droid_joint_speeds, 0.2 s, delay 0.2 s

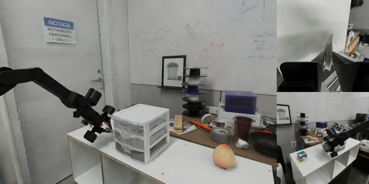R joints 13 140 97 -8 11 -78, 587 98 61, 65 -4 -76, 76 -3 65, 14. Camera 149 -480 390, 75 64 -19, 64 -77 -4

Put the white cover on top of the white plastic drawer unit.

[-0.02, -0.46, 0.16, -0.57, 0.00, -0.01, 0.91]
